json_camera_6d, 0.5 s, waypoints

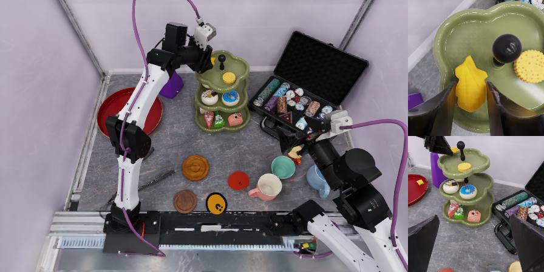R 245 -34 671, -36 -83 43, 93 -31 18, 87. L 13 -272 913, 69 -27 67, 63 68 -38, 34. Camera 954, -3 -49 -87
{"right": {"position": [0.245, -0.034, 0.671], "rotation": [0.019, -0.468, -0.883, 0.934, -0.308, 0.183], "gripper": 0.087}, "left": {"position": [0.013, -0.272, 0.913], "rotation": [0.353, -0.684, -0.638, 0.633, 0.677, -0.376], "gripper": 0.034}}

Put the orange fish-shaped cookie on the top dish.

{"right": {"position": [0.245, -0.034, 0.671], "rotation": [0.020, -0.468, -0.884, 0.934, -0.308, 0.184], "gripper": 0.087}, "left": {"position": [0.021, -0.261, 0.929], "rotation": [0.343, -0.686, -0.642, 0.607, 0.683, -0.406], "gripper": 0.021}}
